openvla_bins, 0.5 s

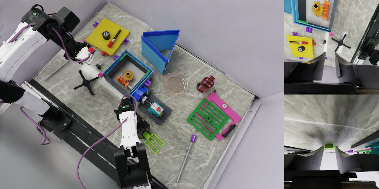R 13 210 842, 27 47 84, 70 -70 16, 44. L -271 -161 723, 39 41 83, -47 86 -21, 34. Camera 883, 0 -25 -97

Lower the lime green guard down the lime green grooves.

127 128 129 128 128 128 32 128 128 128 128 128 128 102
